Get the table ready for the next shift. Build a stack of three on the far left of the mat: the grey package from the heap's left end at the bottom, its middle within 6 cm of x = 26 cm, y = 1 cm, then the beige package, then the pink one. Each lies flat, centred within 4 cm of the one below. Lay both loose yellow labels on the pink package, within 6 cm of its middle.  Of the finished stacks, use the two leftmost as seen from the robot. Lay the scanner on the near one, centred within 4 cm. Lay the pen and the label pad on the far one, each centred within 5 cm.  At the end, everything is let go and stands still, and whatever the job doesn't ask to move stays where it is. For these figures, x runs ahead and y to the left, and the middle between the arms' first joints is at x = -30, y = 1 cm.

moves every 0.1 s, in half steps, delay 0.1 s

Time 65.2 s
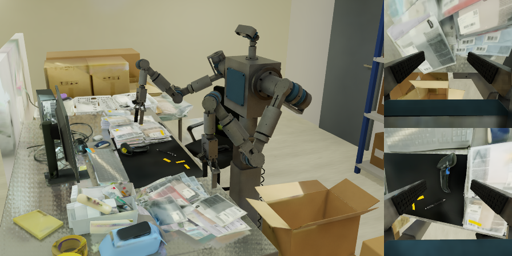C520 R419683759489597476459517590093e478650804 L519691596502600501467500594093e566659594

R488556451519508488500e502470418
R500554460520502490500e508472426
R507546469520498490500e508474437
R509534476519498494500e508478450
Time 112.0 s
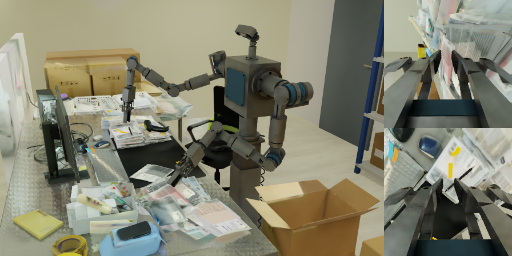C520 R400682781485599507541500591026e473637794 L475698610440554440529584546024e593685639

L499506502e493498478
L500500500
L500500500
hold
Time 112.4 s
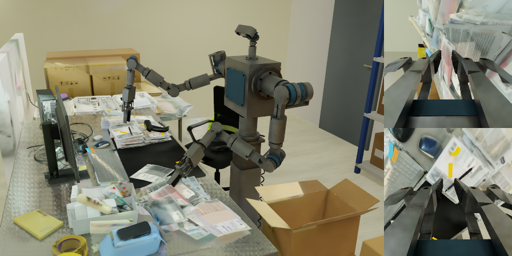C520 R400682781485599507541500591026e473637794 L475699610440553440529584546024e592685636

hold
L499504502
L501506503
L510502508
L521498514
L524498515
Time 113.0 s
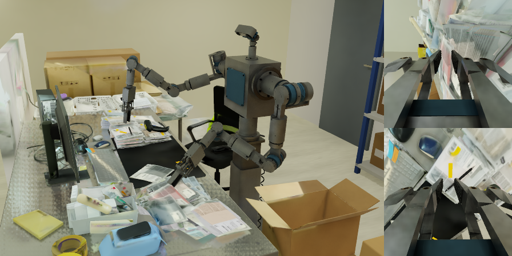C520 R400682781485599507541500591026e473637794 L476698611440553440528584546024e593685636

L524500515
L516500510
L516500510
L522498514
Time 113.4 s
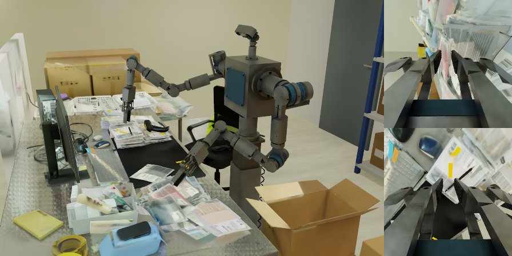C520 R400682781485599507541500591026e473637794 L480698614440553440528584546024e596686638

L524498515
L524498515
L515498512
L504486501
